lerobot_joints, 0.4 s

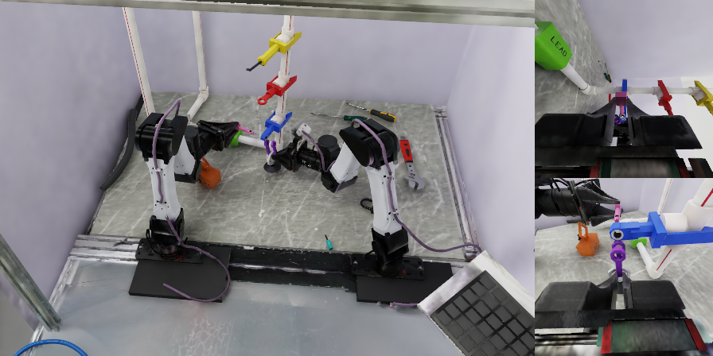R joints 34 116 40 73 -32 -1, 338 30 92, 41 91 -4, 91 -41 -1, 10. L joints -5 102 24 77 20 -88, 393 173 154, 90 -43 0, -1 -3 100, 19. Camera -740 -45 1165, 67 7 -74, 9 -100 -1
{"right_j1.pos": 34.1, "right_j2.pos": 116.3, "right_j3.pos": 39.5, "right_j4.pos": 73.3, "right_j5.pos": -31.6, "right_j6.pos": -1.1, "right_grip.pos": 11, "left_j1.pos": -5.5, "left_j2.pos": 102.0, "left_j3.pos": 23.6, "left_j4.pos": 77.4, "left_j5.pos": 20.1, "left_j6.pos": -88.0, "left_grip.pos": 22}

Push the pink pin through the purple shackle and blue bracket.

{"right_j1.pos": 34.9, "right_j2.pos": 116.3, "right_j3.pos": 41.0, "right_j4.pos": 74.9, "right_j5.pos": -30.3, "right_j6.pos": -0.3, "right_grip.pos": 0, "left_j1.pos": -5.5, "left_j2.pos": 102.0, "left_j3.pos": 23.6, "left_j4.pos": 77.3, "left_j5.pos": 20.1, "left_j6.pos": -88.0, "left_grip.pos": 0}
